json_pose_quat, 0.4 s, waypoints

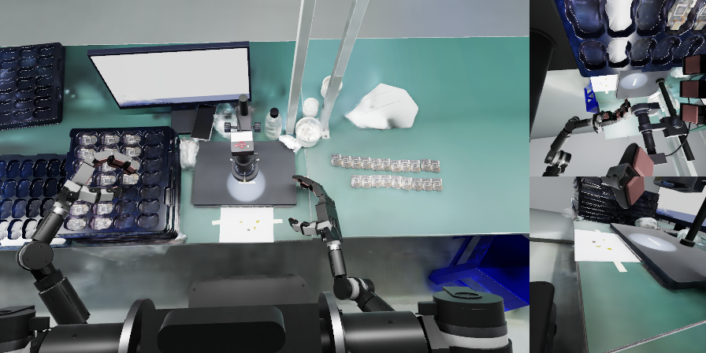R 412 -181 91, 53 75 41, 62 -2 -78, 117, tips -37 85 167, 68 209 226, 67 236 200, 59 258 171. L 459 359 331, 25 -88 40, -61 18 77, 86, tips -26 -96 161, 0 -184 190, -5 -210 167, -5 -228 136. Camera 60 -48 1466, 34 -2 -94, -4 -100 1
{"right": {"position": [0.412, -0.181, 0.091], "rotation": [0.701, -0.545, 0.021, -0.459], "gripper": 0.117, "thumb": [-0.037, 0.085, 0.167], "index": [0.068, 0.209, 0.226], "middle": [0.067, 0.236, 0.200], "ring": [0.059, 0.258, 0.171]}, "left": {"position": [0.459, 0.359, 0.331], "rotation": [0.765, 0.540, -0.078, 0.342], "gripper": 0.086, "thumb": [-0.026, -0.096, 0.161], "index": [0.000, -0.184, 0.190], "middle": [-0.005, -0.210, 0.167], "ring": [-0.005, -0.228, 0.136]}}

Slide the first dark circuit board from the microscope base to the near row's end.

{"right": {"position": [0.412, -0.191, 0.087], "rotation": [0.696, -0.553, 0.022, -0.457], "ring": [0.058, 0.258, 0.171]}, "left": {"thumb": [-0.025, -0.096, 0.161]}}
